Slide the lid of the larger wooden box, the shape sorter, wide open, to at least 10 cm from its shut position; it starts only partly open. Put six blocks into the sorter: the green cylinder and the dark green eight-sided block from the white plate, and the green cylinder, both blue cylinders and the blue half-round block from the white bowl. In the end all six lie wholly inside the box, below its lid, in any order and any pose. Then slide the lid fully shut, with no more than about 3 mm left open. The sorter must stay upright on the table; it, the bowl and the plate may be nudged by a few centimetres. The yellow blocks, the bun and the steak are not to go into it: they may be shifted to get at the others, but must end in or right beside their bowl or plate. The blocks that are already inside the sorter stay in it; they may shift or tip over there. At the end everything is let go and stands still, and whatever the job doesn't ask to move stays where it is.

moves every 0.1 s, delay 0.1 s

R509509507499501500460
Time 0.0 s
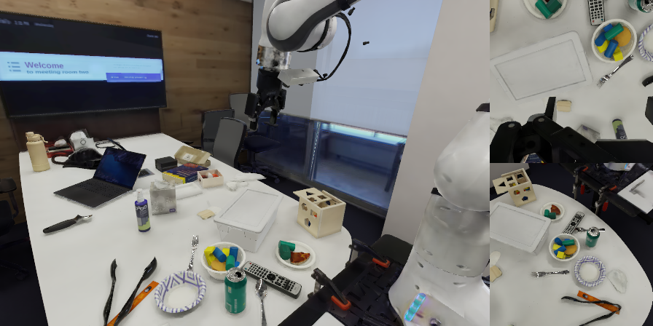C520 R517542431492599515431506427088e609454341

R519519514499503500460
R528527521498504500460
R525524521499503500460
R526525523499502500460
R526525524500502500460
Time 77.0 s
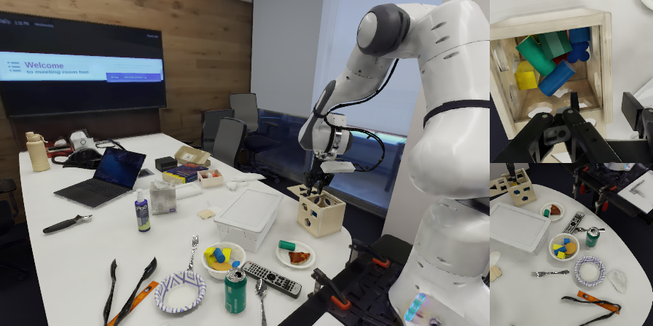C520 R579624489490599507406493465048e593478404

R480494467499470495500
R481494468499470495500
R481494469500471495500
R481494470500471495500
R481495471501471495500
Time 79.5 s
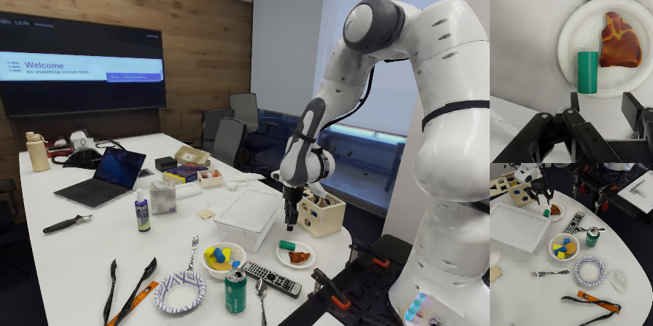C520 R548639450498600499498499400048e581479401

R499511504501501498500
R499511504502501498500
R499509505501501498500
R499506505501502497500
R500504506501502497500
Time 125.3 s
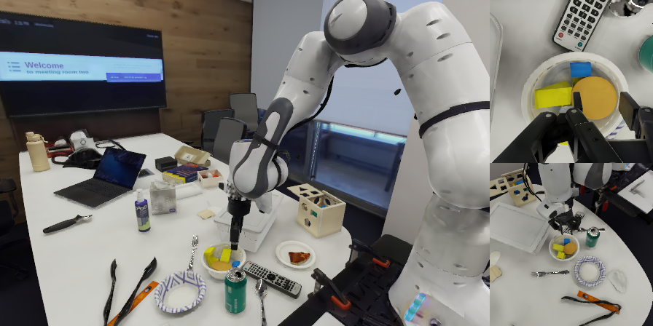C520 R498637419493599491490491401043e563482392

R496509507
R496509507
R496509505
R496507503
R498505502
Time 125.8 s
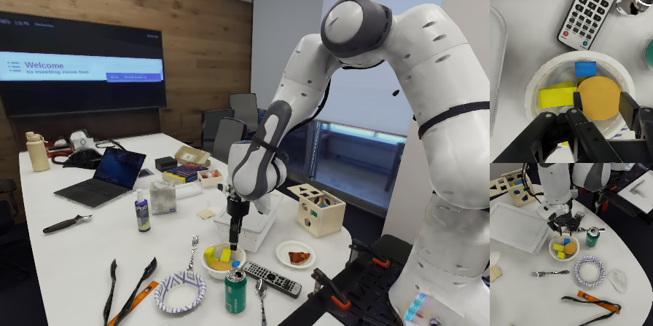C520 R497639421494600493490492401043e562483393

R499501501
hold
R501498500
R501497500
R502498499
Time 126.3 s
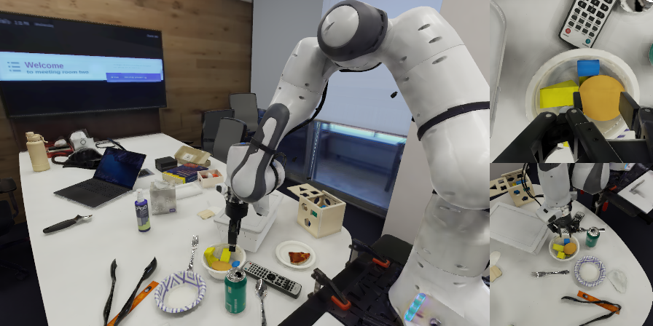C520 R497640421494600493490492401043e561485394

R502498499
R502498499
R502498499
R502498499
R502498499
R502513499
R502524500499500499500
R501534500
R499533500499500498500
R495533500
R493530501
R492527501
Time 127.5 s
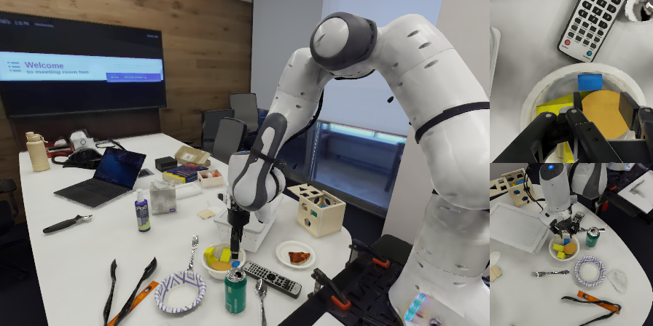C520 R499648420496600492490491401043e558489396

R493524502
R493521502
R494519502
R494517502
R494517502
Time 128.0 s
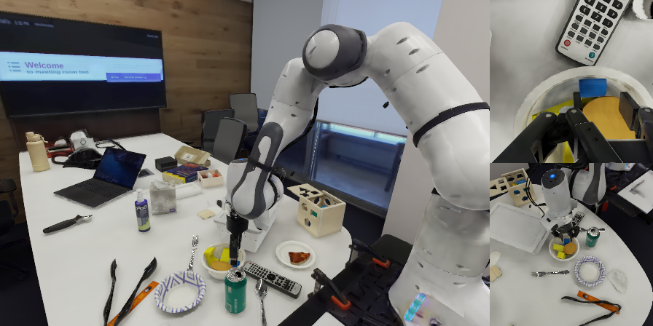C520 R498654420496600491490491401043e555494397

R495517502
R495515502
R495513502
R495510502
R495509502
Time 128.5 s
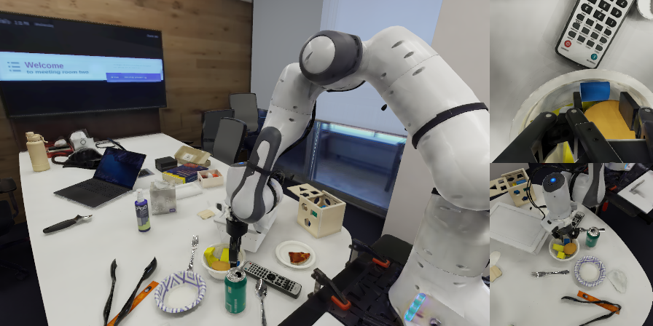C520 R498656420496600491490491401043e554496398

R496508502
R496508502
R497507501
R497505501
R498503500
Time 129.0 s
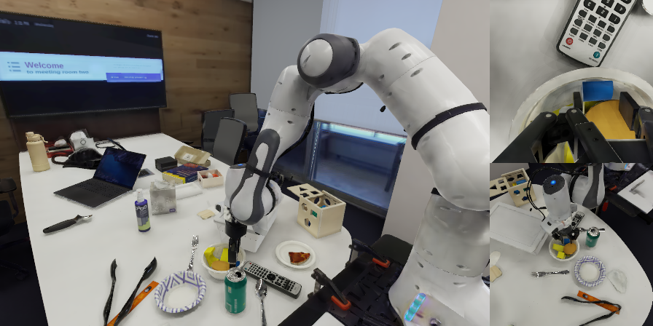C520 R497658420496600492490491401043e553497398

hold
hold
hold
hold
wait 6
R501499500500500500460
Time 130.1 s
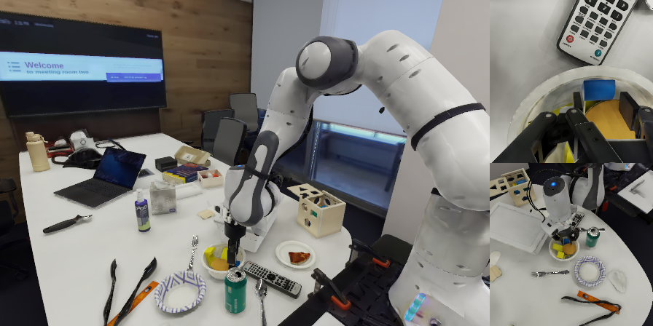C520 R496659420496600492490492401043e553498398

R501499500500500500460
R501499500500500500460
R501499500500500500471
R501499500500500500471
R501499500500500500471
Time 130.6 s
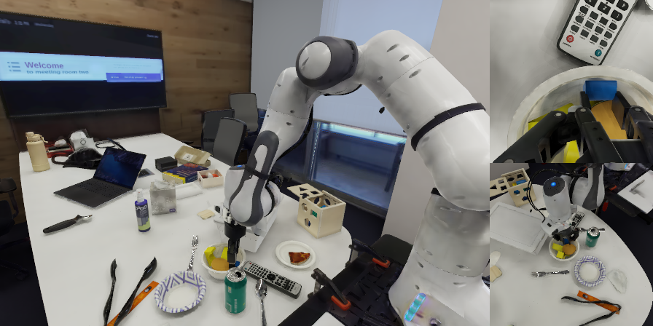C520 R496659420496600492490492401029e553498398

hold
hold
hold
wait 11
R508482502
R515463503
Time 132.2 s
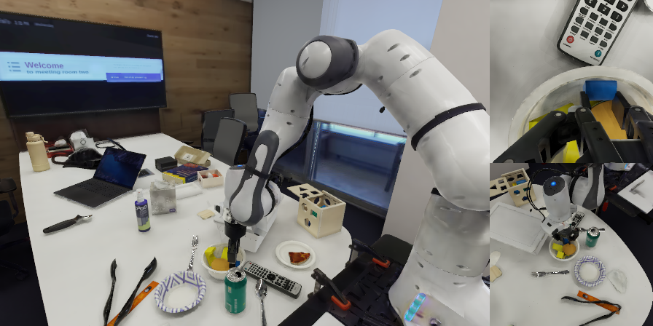C520 R497658420496600492490492401029e554497398

R516442504
R515426504
R515426503
R516431502
R525435509498498499490
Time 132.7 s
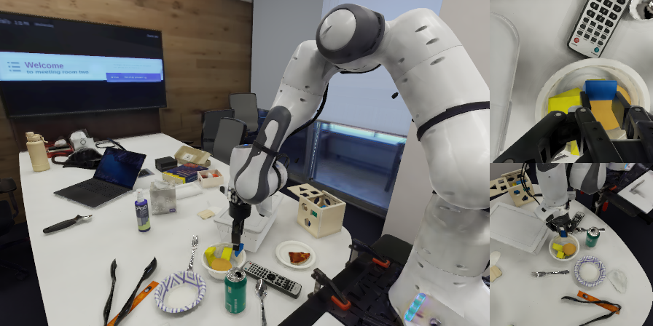C520 R500640424495600494488493401029e562484394

R532438516497497499490
R537449521497502500490
R538458524498506500490
R529472516498507500490
R527482515498510500490
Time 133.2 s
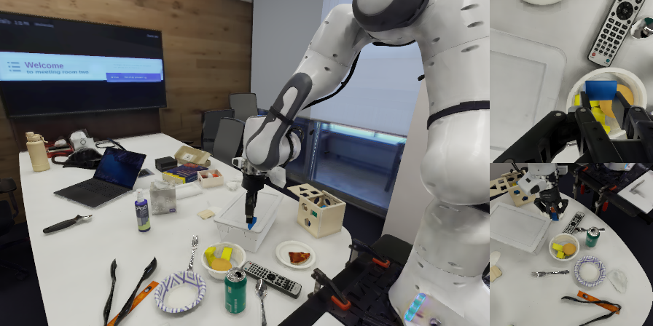C520 R512620434496600496484495401029e576471388

R527487516498513501490
R526490518498515501490
R529493523498515501490
R530495526499515501490
R531496528499515501490
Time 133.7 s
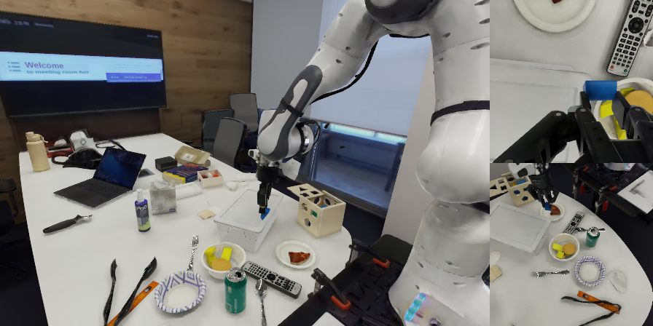C520 R523616442495600497469496405029e581467386

R523497521499512501490
R522498522499512501490
R523499524499512502490
R526500528500513502490
R520499524500510502490
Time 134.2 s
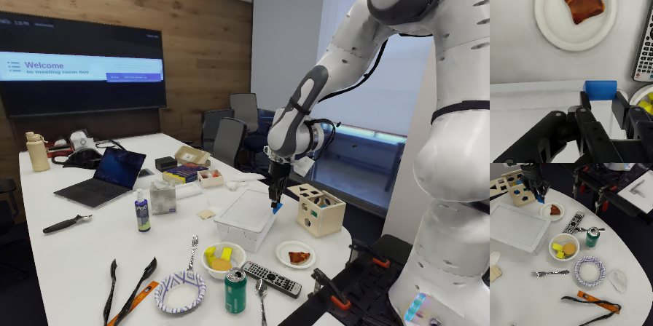C520 R535616451496600498455497411029e585467387

R520500527500510502490
R520500529500511502490
R524500534500512503490
R518501529500510503490
R519503531500510503490
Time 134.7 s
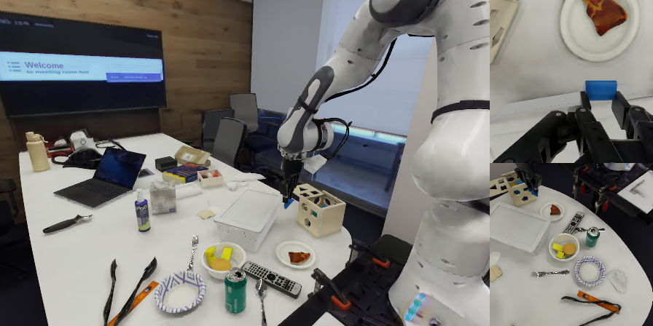C520 R547616460496600500444498417029e588467389

R520505533500510502490
R523506537500512502490
R516507532500510502490
R518508533500510502490
R519508534499511503490
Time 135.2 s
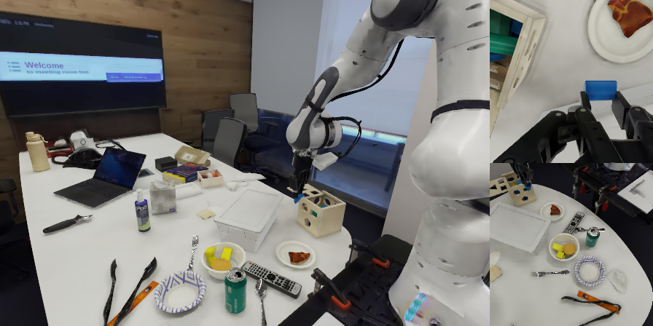C520 R558615469496600503435500424029e591468391

R523508538500512503490
R518508533499510503490
R519508533499510502490
R520508534499511502490
R523508538499512502490
